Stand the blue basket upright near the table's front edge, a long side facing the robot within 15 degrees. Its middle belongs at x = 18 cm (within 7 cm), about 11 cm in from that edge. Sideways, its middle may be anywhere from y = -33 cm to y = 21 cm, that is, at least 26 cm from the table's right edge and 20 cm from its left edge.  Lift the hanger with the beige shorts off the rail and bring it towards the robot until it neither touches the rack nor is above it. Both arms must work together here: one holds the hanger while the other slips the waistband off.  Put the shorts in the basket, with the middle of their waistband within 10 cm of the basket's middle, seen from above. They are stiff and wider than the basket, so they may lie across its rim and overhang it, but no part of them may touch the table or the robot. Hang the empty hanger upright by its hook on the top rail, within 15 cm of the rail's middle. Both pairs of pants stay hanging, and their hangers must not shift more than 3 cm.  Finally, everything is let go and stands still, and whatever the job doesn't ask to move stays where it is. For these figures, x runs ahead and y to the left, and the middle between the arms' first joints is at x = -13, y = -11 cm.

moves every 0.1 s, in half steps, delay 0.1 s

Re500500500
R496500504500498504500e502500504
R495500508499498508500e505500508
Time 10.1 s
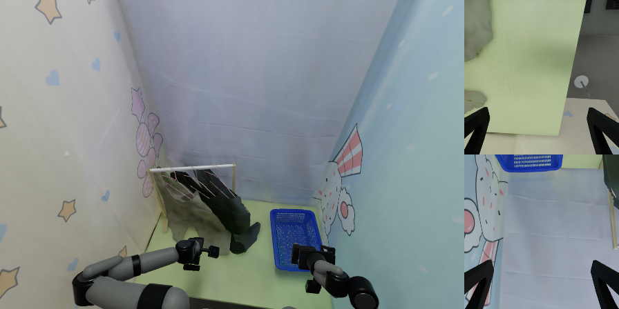C545 R561704340507563577400499510089e590718246 L453768352500600501494501400089e394680302

R495500514499498510500e507498512
R491498521499498514500e507498514
R490496525497498518500e509498517
R484496527498496524500e511496521
R482496531498496526500e511496521
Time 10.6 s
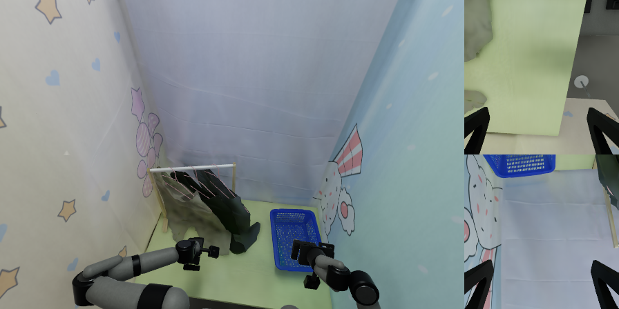C545 R560705345500566575401488510089e592718250 L453768352500600501494501400089e394680302

R480496535496496526500e512494525
R481496539496496528500e514492529
R479494541496496530500e514492531
R481496543494498532500e512492531
R479496547494500532500e514490533
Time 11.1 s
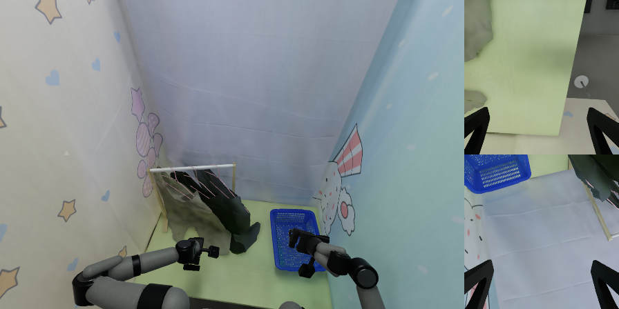C545 R557706353485568571406468511089e594717255 L453768352500600501494501400089e394680302

R477496550492500533500e514488535
R477498550492500533500e514486537
R479498553492502533500e512484537
R477502554490504533500e512484537
R480506555488504533500e512480537
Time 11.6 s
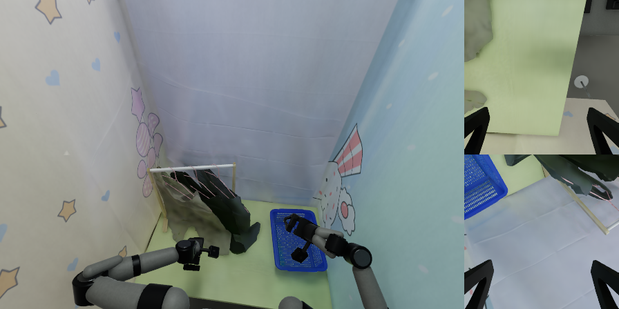C545 R553709365468569565418445518089e597715263 L453768352500600501494501400089e394680302

R480506555488506531500e510478537
R482512555486508529500e510478535
R481516553486510529500e508476534
R485520553486512527500e508474532
R487528551485514523500e506474530
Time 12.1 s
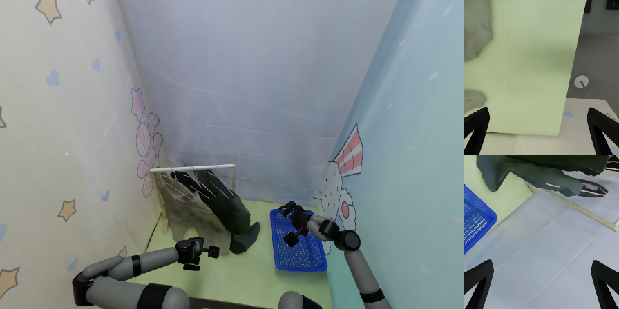C545 R549716377455568557436430533089e600710272 L453768352500600501494501400089e394680302

R489534547485516521500e506472528
R493538543485518519500e504472526
R498544538483518517500e504470524
R500550532483520515500e503468522
R508550530485522511500e501466518
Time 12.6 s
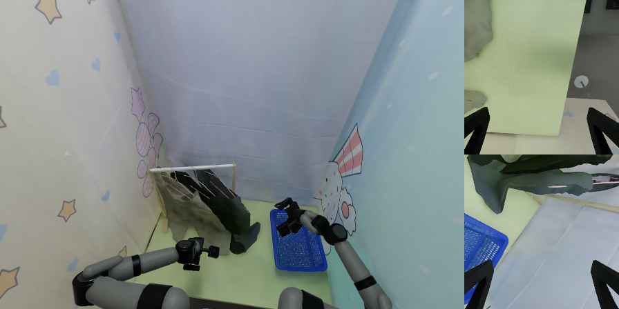C545 R546729386451571551455429554089e601705278 L453768352500600501494501400089e394680302

R511554521484522507500e501468516
R517560515484524505500e499468514
R518562507484524503500e499468510
R524564500484524499500e499466508
R532562494486524497500e498466506
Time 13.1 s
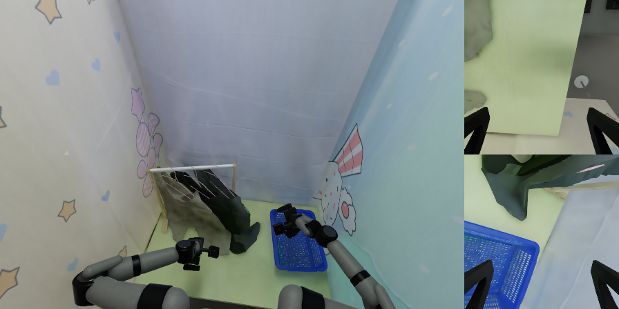C545 R548748388456577545471440574089e601698281 L453768352500600501494501400089e394680302

R537558488488524495500e498466502
R541560479490524493500e498468498
R542562471489524491500e496470496
R546558467489524489500e496470496
R550552465489522489500e496470496
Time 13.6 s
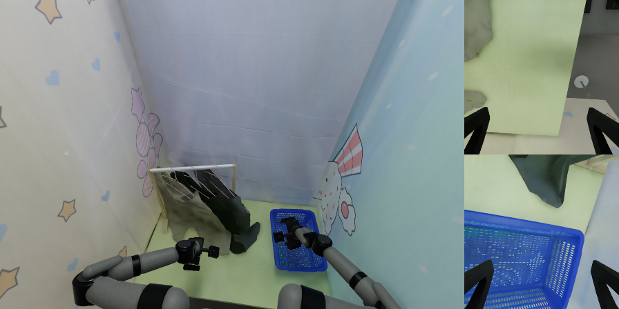C545 R556767380468586539484454587089e600691282 L453768352500600501494501400089e394680302

R550544463491520487500e496472494
R552540461493520486500e495474492
R549538457495518486500e495474490
R549536455495516484500e495476490
R549528457495514484500e495478490
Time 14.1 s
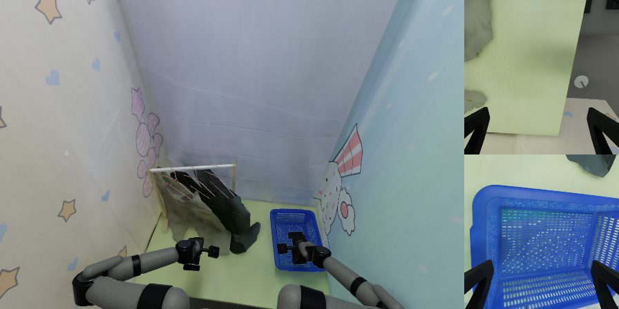C545 R566780367483593532494466594089e599685280 L453768352500600501494501400089e394680302

R546520461497514486500e495480490
R544518461497512488500e495482490
R540518461497510488500e495484490
R536512470499510488500e497486492
R533508476501508490500e497488492
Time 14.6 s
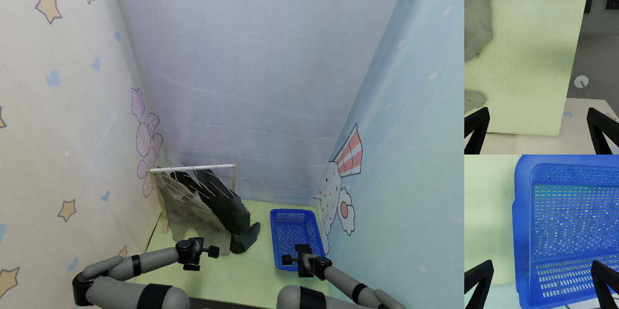C545 R574787354494596526500474597089e598682278 L453768352500600501494501400089e394680302

R527504482501506492500e498490494
R523502486502504494500e498492496
R518498497504502494500e498494496
R514496503504502496500e500496498
R508496505
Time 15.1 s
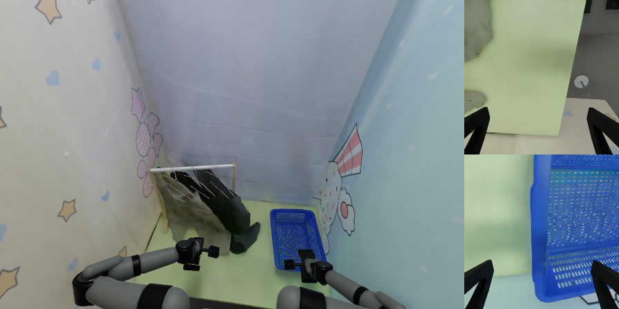C545 R577789350499597524502476597089e597680277 L453768352500600501494501400089e394680302

R506498504
R506498502
R506498502
R504498504
R502498502
hold
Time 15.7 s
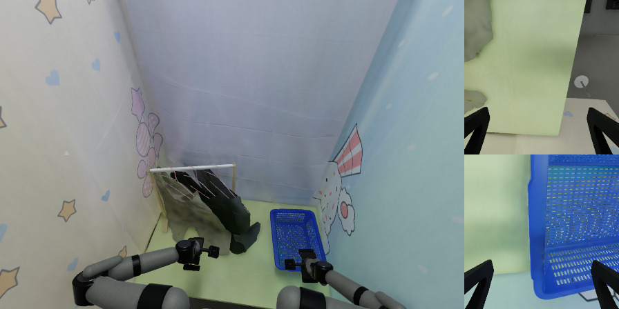C545 R578789350500597525502475597089e597680277 L453768352500600501494501400089e394680302

hold
hold
R502512502502500500493 L491480521505512508500
R502526504502500500493 L485458541509524513500
R502524502 L487460541509520511500
R492528503498500502493 L484460539509520513496
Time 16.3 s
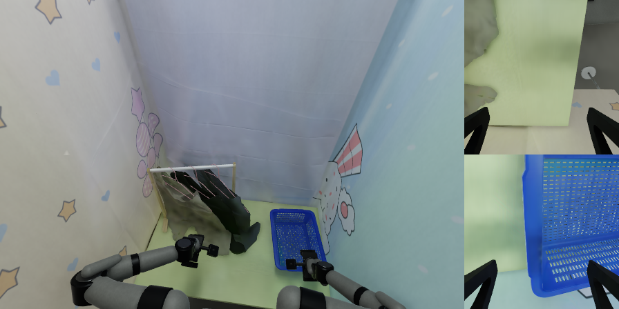C545 R580791351501596526503474596082e597681277 L451763356495600504485504401089e395677302

R494528506500500500493 L483456543507526516500e516456497
R496524504 L486462535507520512500e516460499
R494524506502500500493 L487454543511520513500
R497526510502500500492 L487454543509526515500
R499524508500500500495 L486464535507520514500
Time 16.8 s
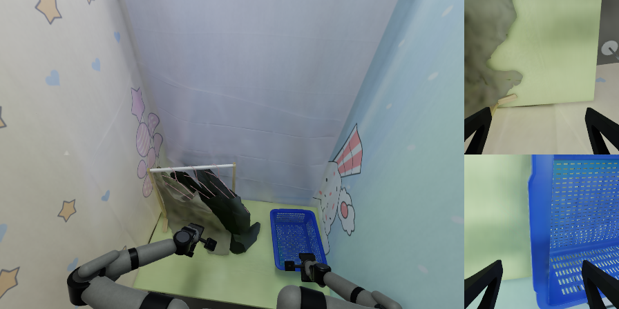C545 R580796351502597526504474597069e598685279 L447754365486598513465507406086e397669301

R495522508500498502494 L484462535507520514494
R497522512502498500495 L485454543507526516494
R497518508 L484462539507518512500
R490520507 L485458541509518511500
R495520510 L483456543509526515500e508478493
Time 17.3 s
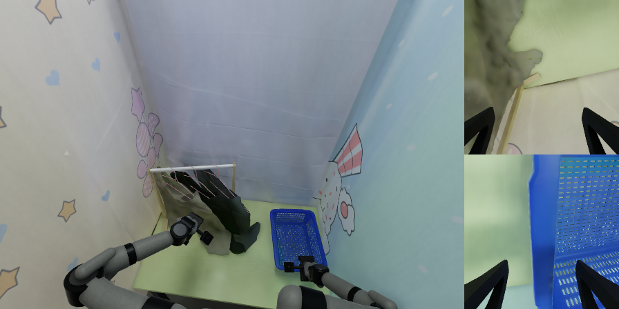C545 R580802351502597525504475597061e598690281 L444744374479595522448508415080e398665299

R497518510 L484464533507520514500e508480495
R493518509 L486454539511520513495
R495518510 L487454543509528515495
R493514510 L486466537507518512500
R493516509500498502494 L486458539509516511500
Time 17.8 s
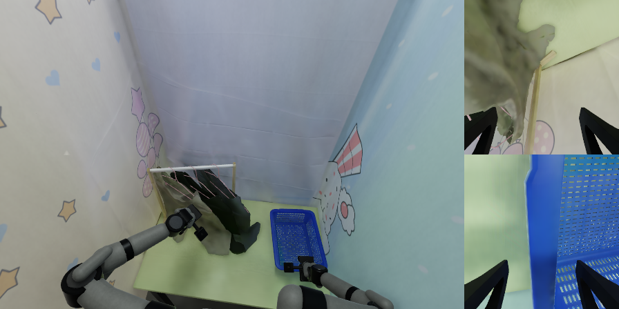C545 R581806352503597525504475597061e597693283 L440735383473591533431506428075e399661298

R493516510502498502494 L490464535507522514500
R493516510 L486464537509520513500
R490510507 L494474524507510508500
R491508509 L499480518504510504495
R495506508 L499482518504512506495
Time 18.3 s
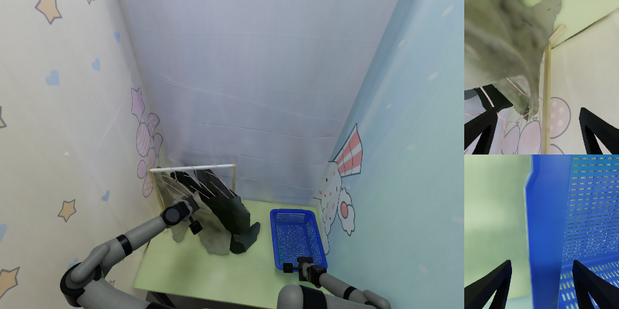C545 R581809353502597526504474597055e597696284 L437728389470586540421501438073e400660298

R493508509 L494476524506512506500
R492508507 L497480520504510504500
R493506509 L499484516504508504500
R493504509 L501486512504506504500
R493504509 L501488512504506502500
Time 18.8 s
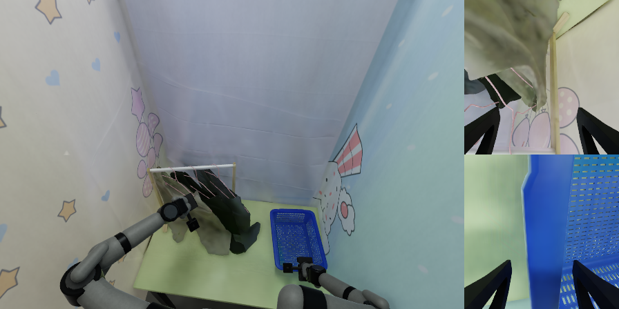C545 R581810353502597526504474597055e597697284 L436725393469584545417500444070e400659298

R492504507 L499488512502506502500
R494506506 L499488512502506502500
R494504506 L501488512504506502500
R492502507 L503490508
R492502507 L502494506
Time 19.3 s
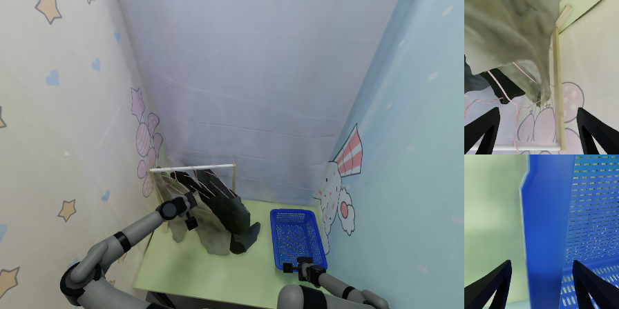C545 R581811353503597526504474597055e597698284 L436723395470583547415499447070e400659298

R492502507 L500494504
R494502504 L500496504
L500496504
L500496504
L500496502
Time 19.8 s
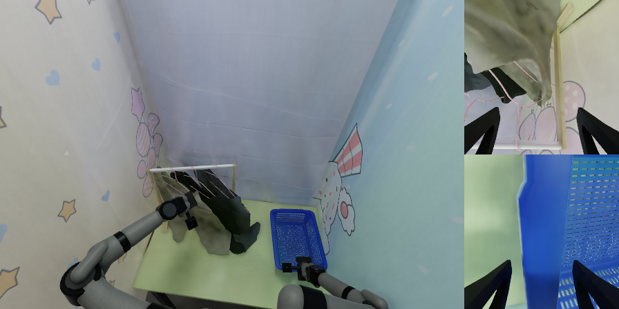C545 R580811354502597526504474596055e597699284 L436723395470583548415500447070e400659298

hold
hold
hold
hold
R500500500500500500460
R500500500500500500460
